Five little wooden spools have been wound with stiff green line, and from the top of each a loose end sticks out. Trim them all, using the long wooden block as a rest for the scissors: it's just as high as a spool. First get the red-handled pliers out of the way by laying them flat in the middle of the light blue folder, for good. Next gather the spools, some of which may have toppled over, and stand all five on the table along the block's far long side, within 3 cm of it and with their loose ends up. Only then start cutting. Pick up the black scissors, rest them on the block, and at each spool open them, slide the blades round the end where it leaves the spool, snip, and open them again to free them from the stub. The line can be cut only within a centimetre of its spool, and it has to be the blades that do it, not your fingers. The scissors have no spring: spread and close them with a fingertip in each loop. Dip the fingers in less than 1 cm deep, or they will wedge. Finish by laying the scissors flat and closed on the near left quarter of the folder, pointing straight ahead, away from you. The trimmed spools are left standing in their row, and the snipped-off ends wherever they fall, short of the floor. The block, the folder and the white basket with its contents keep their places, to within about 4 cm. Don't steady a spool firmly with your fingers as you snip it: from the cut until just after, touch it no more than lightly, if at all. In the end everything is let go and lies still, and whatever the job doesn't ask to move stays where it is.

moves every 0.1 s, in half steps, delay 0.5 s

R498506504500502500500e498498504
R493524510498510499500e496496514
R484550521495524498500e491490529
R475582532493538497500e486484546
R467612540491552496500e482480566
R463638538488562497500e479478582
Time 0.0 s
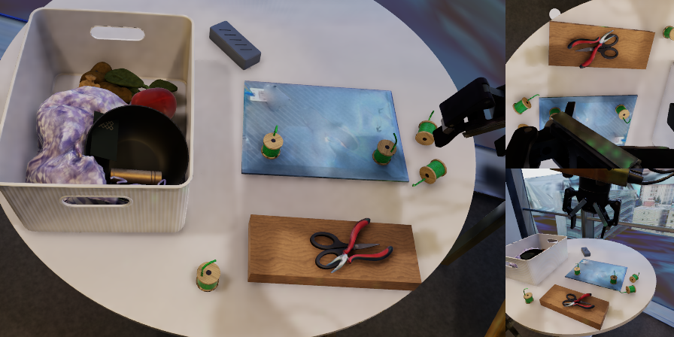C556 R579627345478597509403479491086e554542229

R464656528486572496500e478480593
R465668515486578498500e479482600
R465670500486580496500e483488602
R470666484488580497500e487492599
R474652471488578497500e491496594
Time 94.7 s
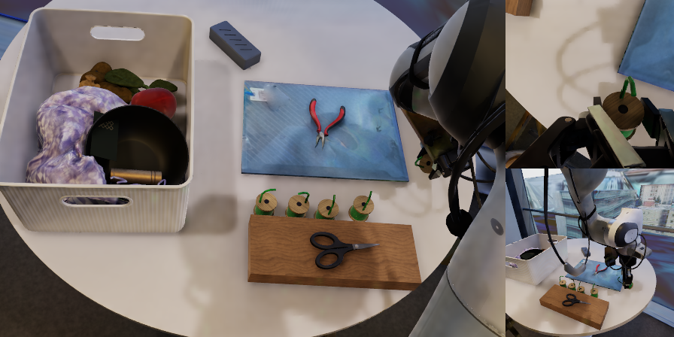C556 R607701389500600497463503593039e566562309

R486502498480462535490
R489504500478464534490
R492506499475464531490
R496506498474462528490
R500506496472460525490
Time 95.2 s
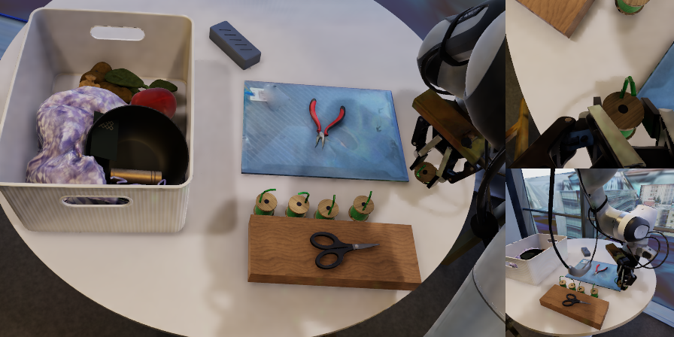C556 R601699382480596480437503578039e572565309

R502506495471460522490
R505506494470460519490
R508506497471466516490
R509506500473470512490
R509506504477474507490
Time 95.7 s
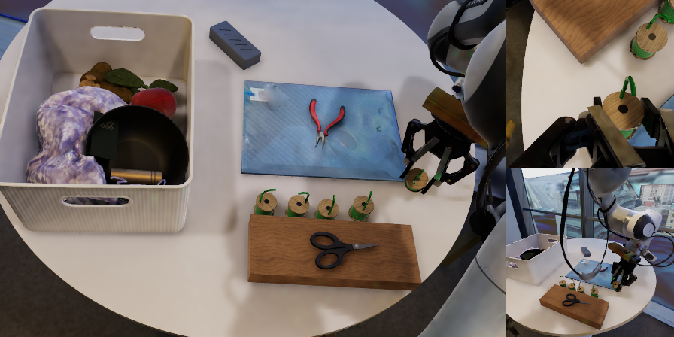C556 R596698377470586458419500558039e575573314

R509504504478474505490
R510504502479476504490
R510502502479476504490
R510502502481478503490
R511504500481478503490
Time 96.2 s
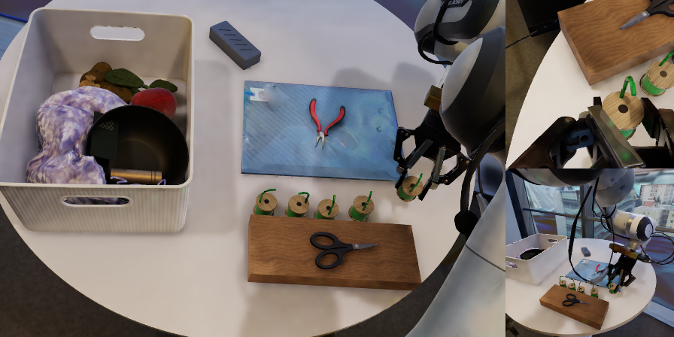C556 R594699373472573438408498539039e576584321

R511506500482482501490
R511508500485484500490
R509514500490488498490
R509518500493492497490
R508518497495496496490
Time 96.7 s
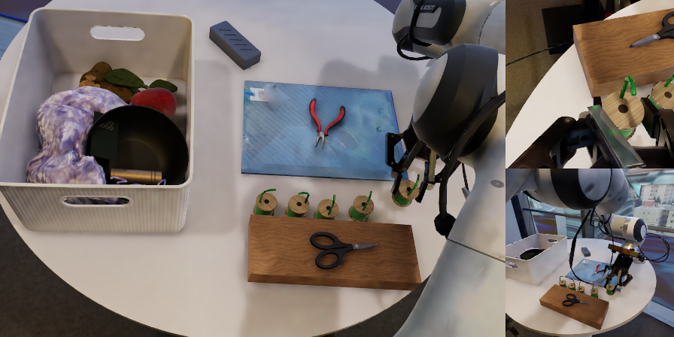C556 R592698371479565427403498526039e574592326

R509518495
R509518495
R507520494
R509516495
R506518496
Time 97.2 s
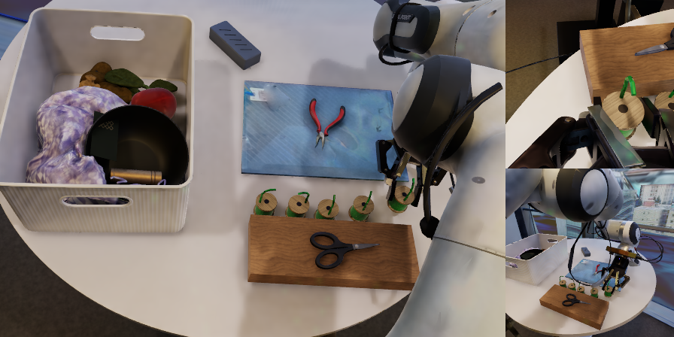C556 R591701369484559421402498518039e573598328

R506520496
R507522499504500495490
R505524498505500494490
R505524498505500494490
R505520498503500493490
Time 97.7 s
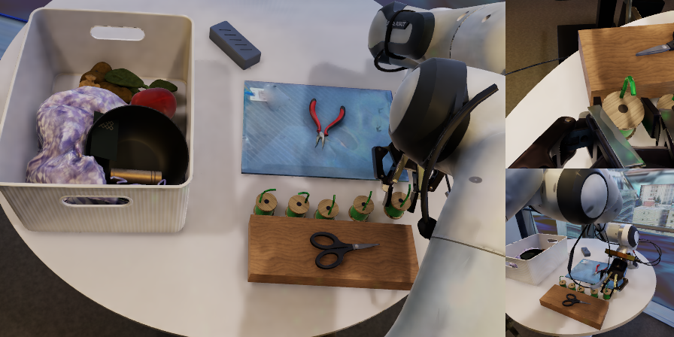C556 R590703367484557419402498518039e572599329

R506514501503502493490
R509510504503502493490
R510508507505502494490
R510508507505502494490
R510508507505502494490
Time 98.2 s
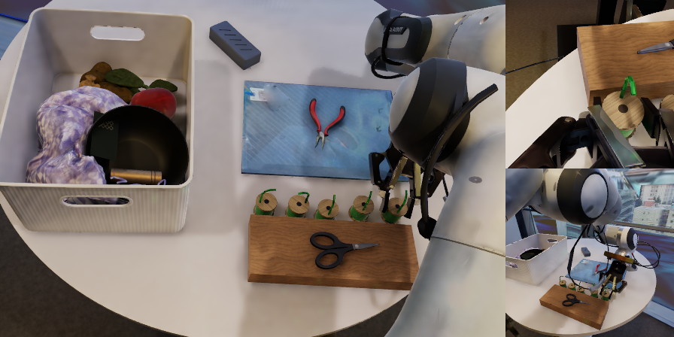C556 R589706365484557419402497518039e572599329

R509506504503502493490
R507502503
hold
hold
hold
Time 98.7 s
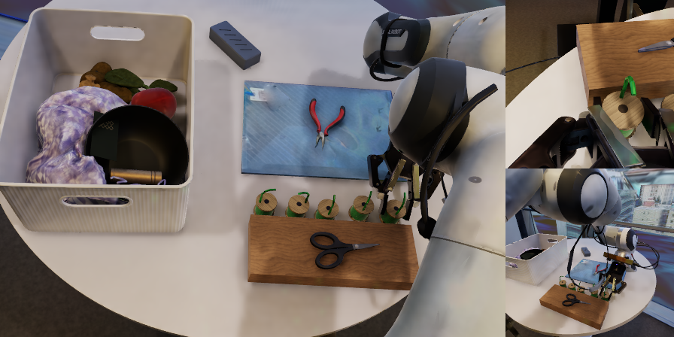C556 R589707366485558420402498517039e572599329

hold
hold
hold
hold
hold
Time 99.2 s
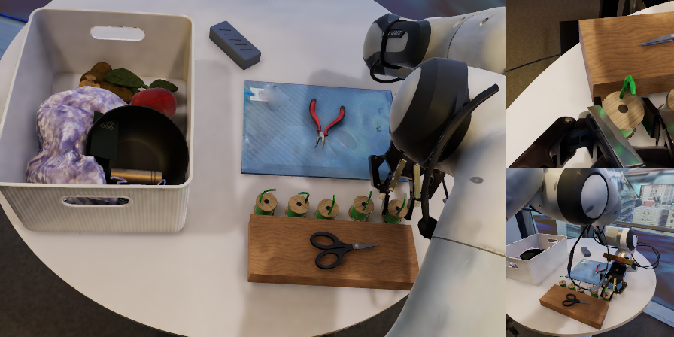C556 R590707366485559420402500518039e573599329

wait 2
R500502496
R499506493
R501504494
R500504496
R501502498500500500514
R503500499500500500508
R502500501500500500508
hold
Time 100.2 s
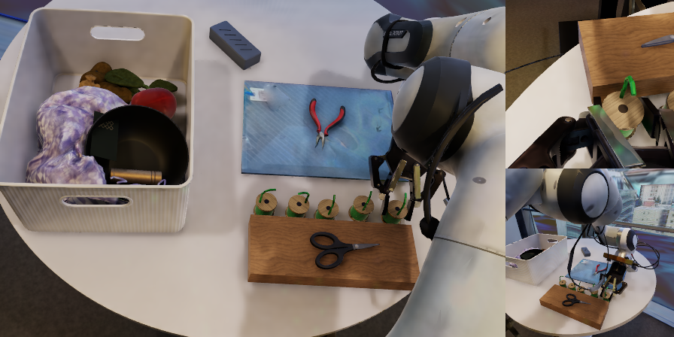C556 R590708365485559420402500518039e573598328

hold
hold
hold
hold
hold
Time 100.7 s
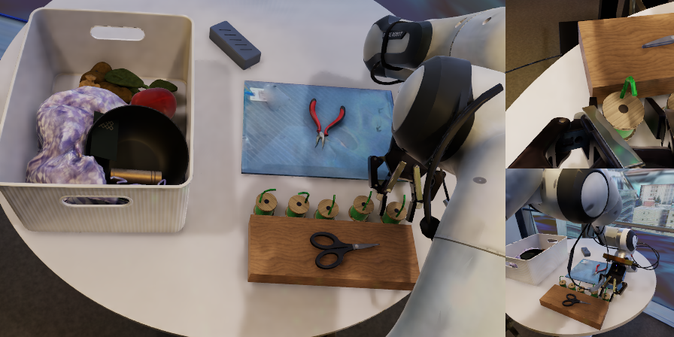C556 R590707365485559420402500518046e573597328

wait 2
R502482501
R502464501
R500422500500500500482
R499384497499500502482
R497354492497500501484
R496338489497500503493
R480358480
R467384470
R460428467498498505500
R460462467497500507500
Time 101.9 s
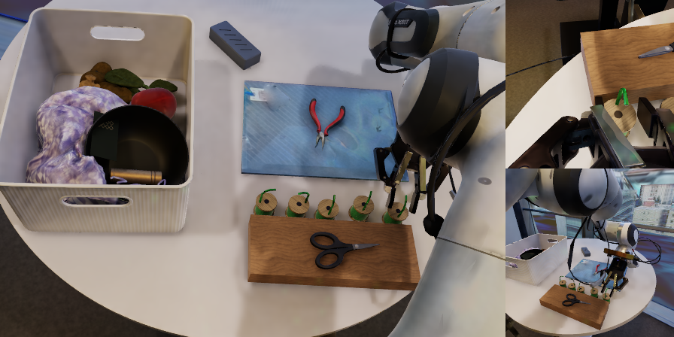C556 R591696367486560421402501518028e572592326

R462482472498500505500
R466494478498502505500
R473498488
R476500496
R479500502
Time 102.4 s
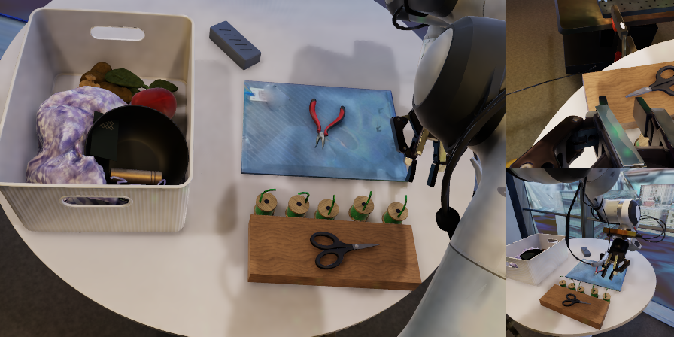C556 R589676364487560421402502518028e570579321

R481500504
R481498504
R481498504
R485498504
R490498502
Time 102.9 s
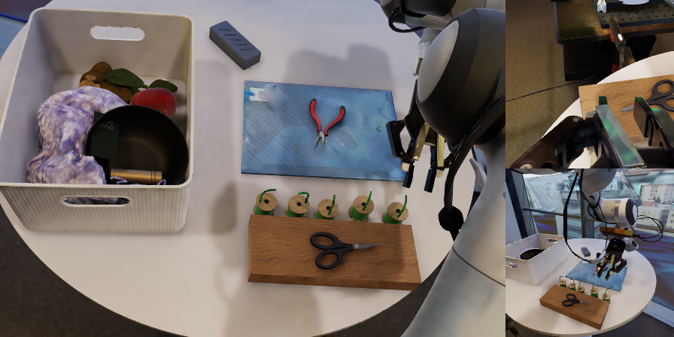C556 R587676361487558420401501517028e569576319

hold
hold
hold
R503502499
hold
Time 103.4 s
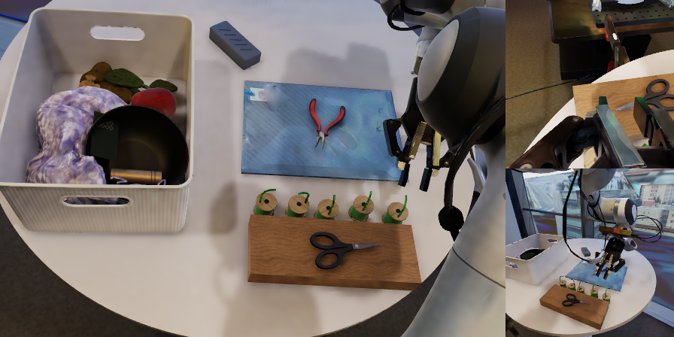C556 R585675362485559421402500518028e569576319

hold
hold
hold
R499502502501500498500e500500500
R495506502502502495500e497492497
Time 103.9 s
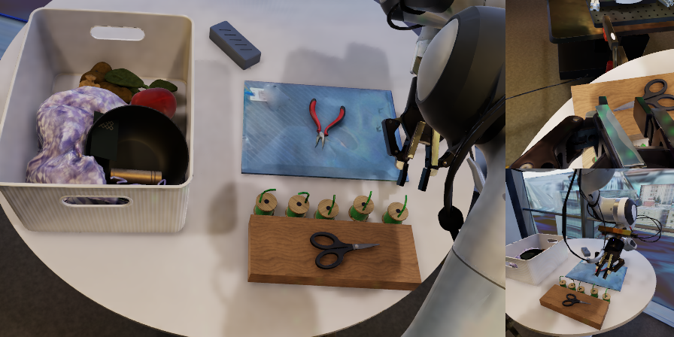C556 R585675362485559421402500519028e569575319

R489512504508506486500e492480488
R479518502513512480500e486464476
R470520500518518473500e481446465
R462520496524524467500e475432452
R456520491528528462500e470420439
R450520484533534460500e467410426
R445518476536540459500e461406415
R440516467538546458500e460404403
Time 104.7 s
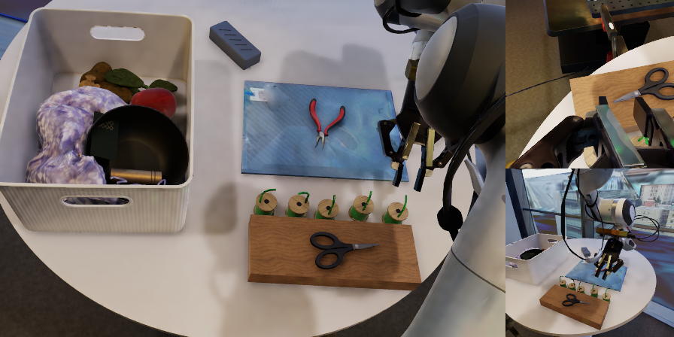C556 R583679364486565425403507524028e567572317

R439514460540550459500e458406394
R440510453541554461500e456410386
R440508447542556464500e456416382
R445504443542558469500e456424378
R448500440543556473500e457434376
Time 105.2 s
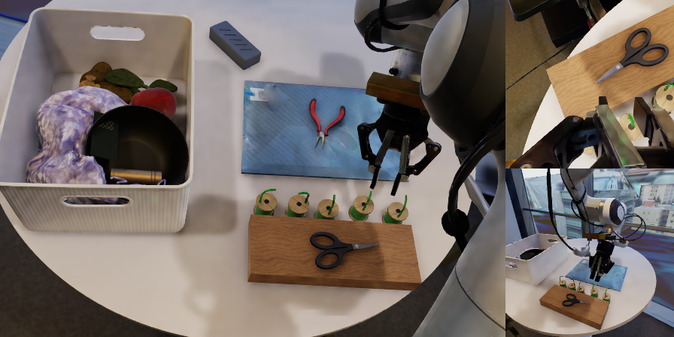C556 R574686365490583446418524552028e561559306

R453494438541556477500e460442377
R460492438539552480500e462452383
R468488440536548483500e466460389
R472486446532542488500e470470401
R477486453527536492500e475478414
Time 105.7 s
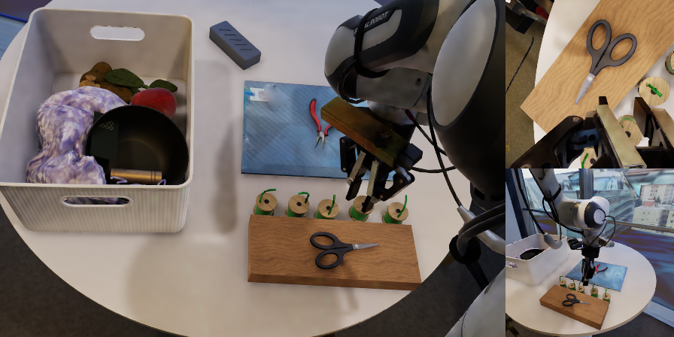C556 R565690359494595470445522581028e555548291

R483486464522528495500e478484431
R486488478515518496500e484490451
R489488491508508497500e489494471
R491490500
R492492508
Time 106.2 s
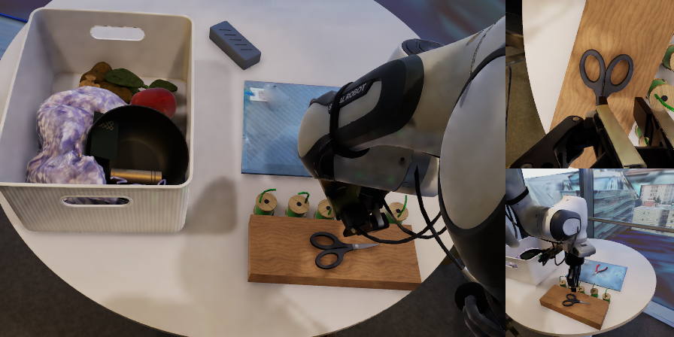C556 R560690348499600495479505598028e550540274

R491494509
R491494509
R494496508
R499496508
R501496507
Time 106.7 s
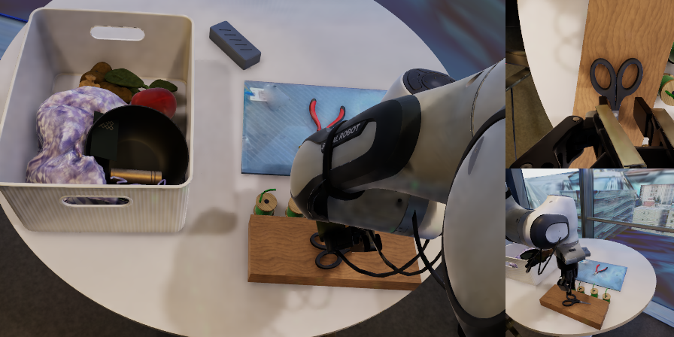C556 R559689345500600500486500599028e548539267

R505498504
R505500502
hold
hold
hold
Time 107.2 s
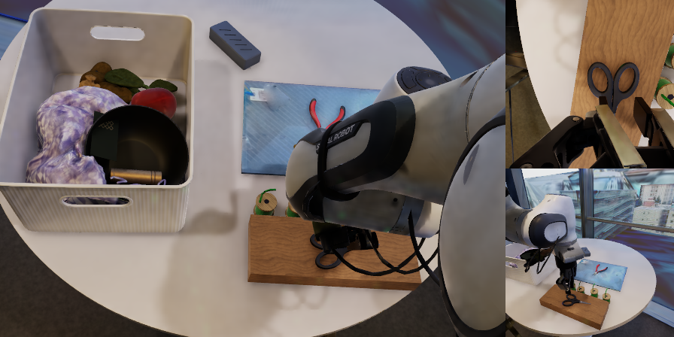C556 R558689346500600501484499599028e548539267

hold
hold
hold
hold
hold
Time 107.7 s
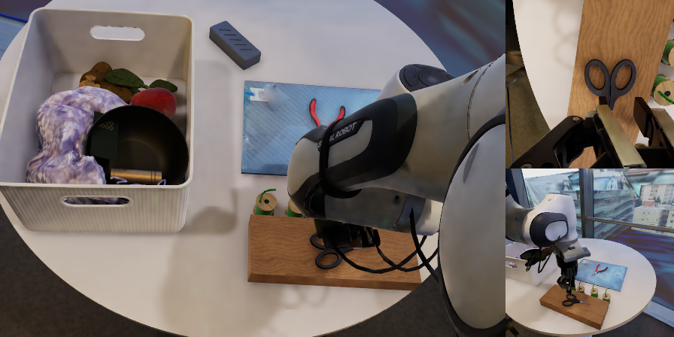C556 R558688347500600501485499599028e548539267

hold
R498514499
R495526498
R492540499
R492548503
R495542506
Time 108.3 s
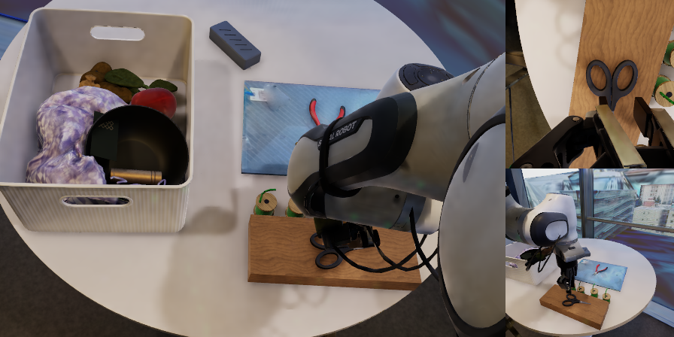C556 R558689347500600500485500599028e548539268

R495538506
R496532509
R496528509505500498500
R498526510505502498500
R498520510505502498500
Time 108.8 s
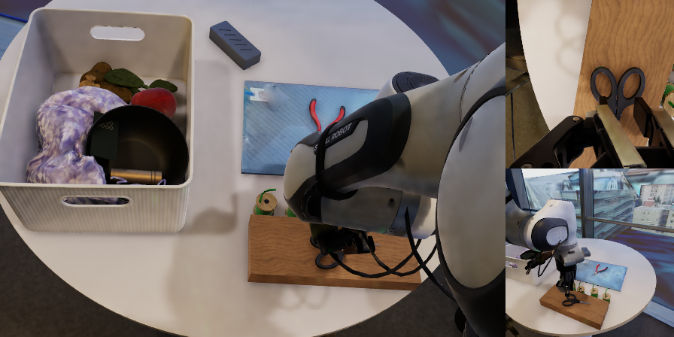C556 R557695345499600498483502599028e549540273

R498520510506502496500
R498520510506502496500
R497520507505504498500
R499516508507504499500
R499510508507504499500
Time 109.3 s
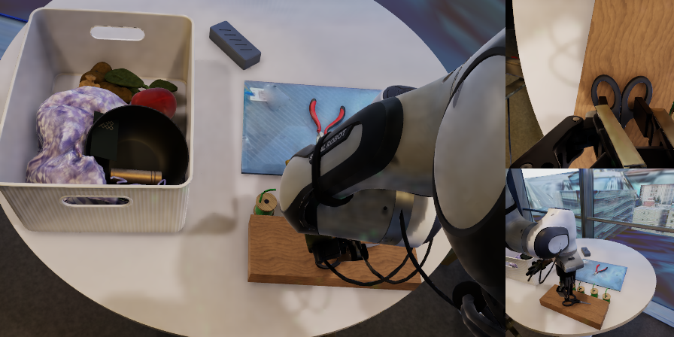C556 R556699345499600497482503598028e550542278

R500506509507504499500
R501502507505504498500
R501500507505504498500
R501500507505502498500
R502500505505502498500
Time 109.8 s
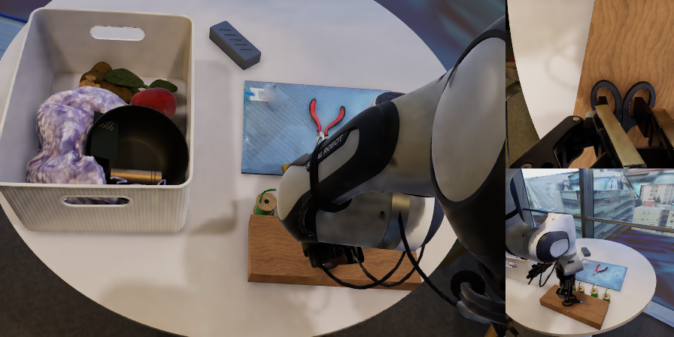C556 R555702345499600497482502598028e551543281

hold
hold
R501502494
R501500494
R500500496
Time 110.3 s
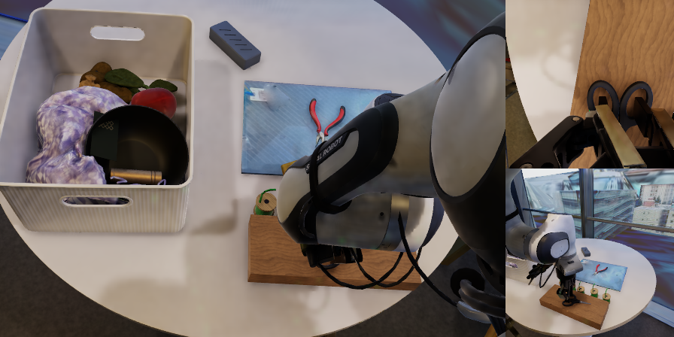C556 R555702346500600499483501599028e551543282

hold
hold
hold
hold
R499502502
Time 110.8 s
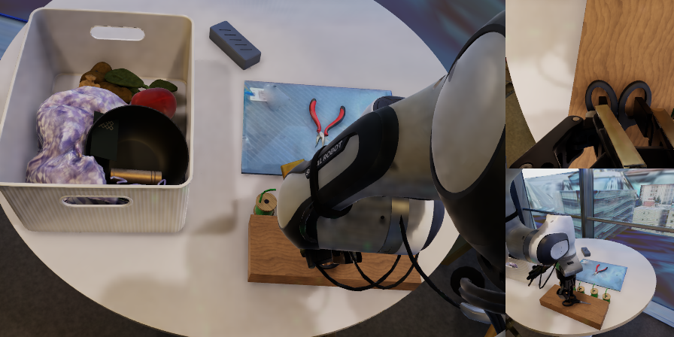C556 R556702346500600500484500599028e551543282

R499506502
R499510502
R497514501
R497518501
R497520503
R497516503
R497512503
R496508505
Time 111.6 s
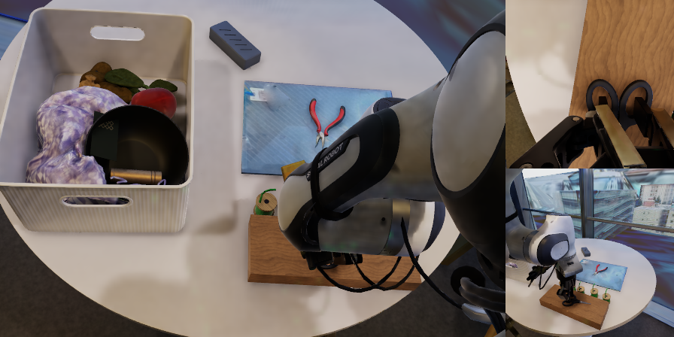C556 R556703346500600500483500599028e552543283

R496506505
R496504505
R496504505
R496504505
R496504505
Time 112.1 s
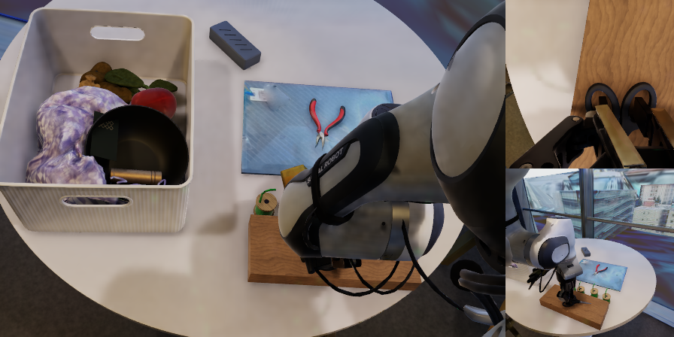C556 R556705345500600500484500599028e552544284

R496504505
R498504504
R498504504
R498504504
R498504504
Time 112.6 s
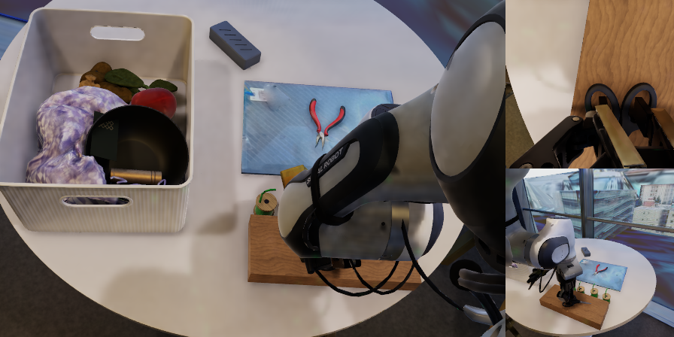C556 R556705346500600500484500599028e552544284

R499504502
R499504502
R499504502
R499504502
R499504502
R499504502
R499504502500500500473
R499504502500500500473
R499502502500500500474
R499504502500500500481
R500500500500500500482
R500500500500500500482
hold
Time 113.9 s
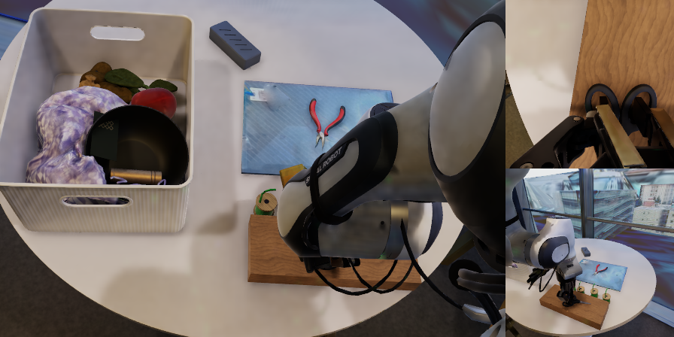C556 R556704346501600500484500599020e552544285

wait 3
R503482499500490500490
R507464499500480500490
R519452496500464500490
R534444487499454502490
R550446476497448501490
R557450471497444501490
R561460466498442499490
R561468461497442501490
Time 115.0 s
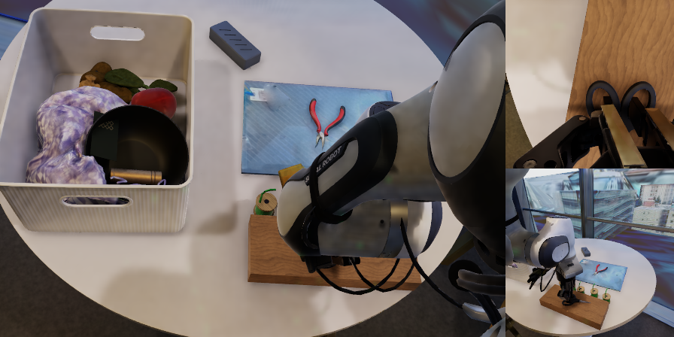C556 R555704347501600501476499597019e552544284

R561474457497442501490
R561478457497442501490
R559478456497442501490
R558476458497442501490
R555482459497440501490
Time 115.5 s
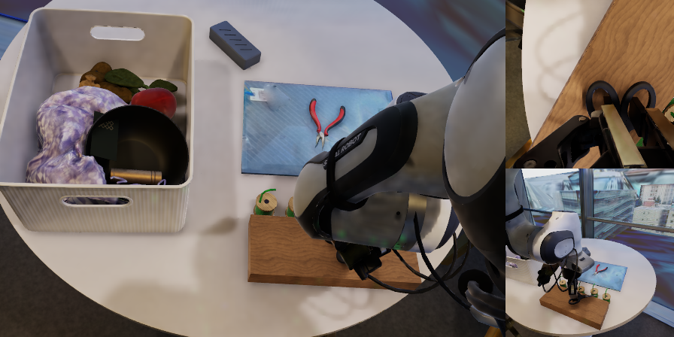C556 R564699347501600502445499584019e553542280

R553486460497442501490
R537486466499458502490
R526496470499468502490
R518504475499474502490
R514512478499476502490
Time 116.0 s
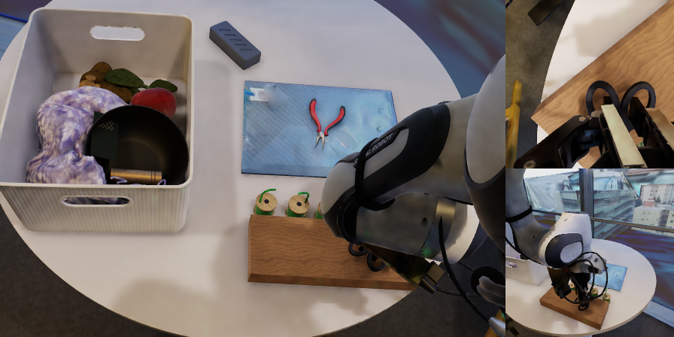C556 R576699343501600501417500556019e555542278

R513510480499482502490
R512508483501488503490
R512506488502492501490
R510502491502494501490
R510502491
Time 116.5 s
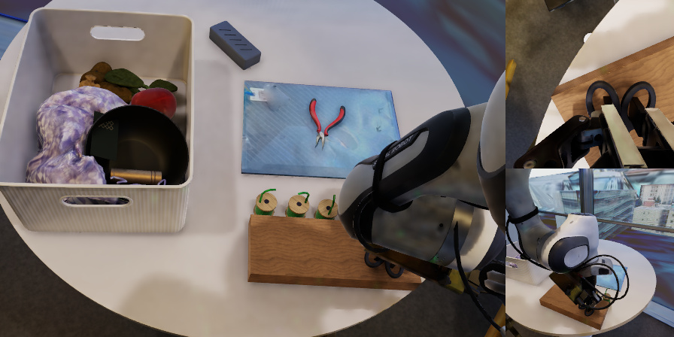C556 R579701341501600500408501540019e556542279

R511500494
R511500494
R511500494
R500500500500500500490
hold
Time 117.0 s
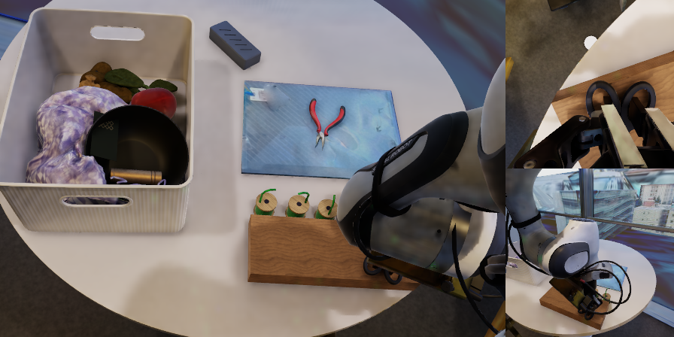C556 R579704339500600499407501536019e558544282

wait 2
R500500500500500500514
R500498500
R500498500500500500508
R500500500
R500500500500500500495
R503490497
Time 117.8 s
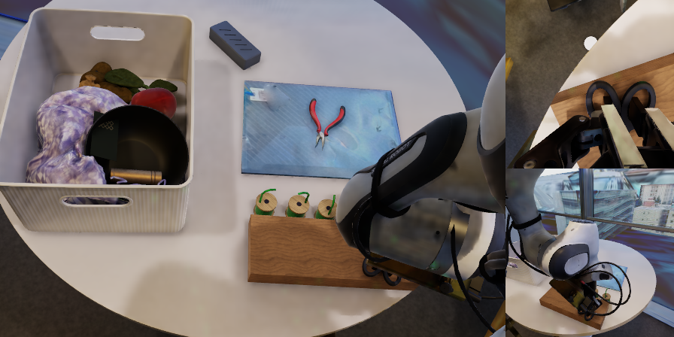C556 R579704339500600499407501535022e558544282

R503490497
R503490497e498496490
R503496497500502500506
R503502497500502500506
R503506497500500500505
